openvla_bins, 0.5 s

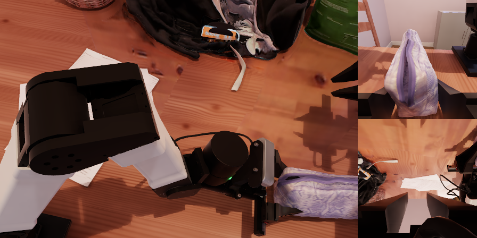R 276 -56 564, -74 19 64, -21 84 -50, 28. L 214 137 591, 95 26 18, -14 85 -50, 55. Camera 625, 0 -50 -87

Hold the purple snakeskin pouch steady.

128 128 128 128 128 128 79 128 128 128 128 128 128 41
